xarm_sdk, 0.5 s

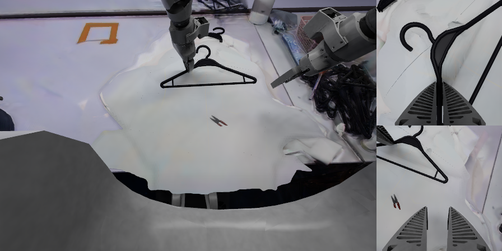R 293 -299 264, 33 16 -93, 43 -90 0, 49. L 465 28 180, 26 -9 -96, -83 -52 -18, 11. Base. Head 0 60. Camera -110 26 653, 50 1 -87, 0 -100 -1
right.set_servo_cartesian([293.1, -299.2, 264.0, -179.9, -21.4, 25.7])
right.set_gripper_position(347)
left.set_servo_cartesian([465.4, 28.3, 179.9, -169.4, -12.3, -60.2])
left.set_gripper_position(79)
base.move(0.0, 0.0, 0.0)
head.move(0.0, 59.8)

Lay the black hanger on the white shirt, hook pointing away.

right.set_servo_cartesian([292.9, -299.2, 264.1, -180.0, -21.4, 25.7])
right.set_gripper_position(359)
left.set_servo_cartesian([464.4, 26.6, 178.5, -169.7, -12.4, -60.1])
left.set_gripper_position(0)
base.move(0.0, -0.1, 0.0)
head.move(0.0, 59.6)
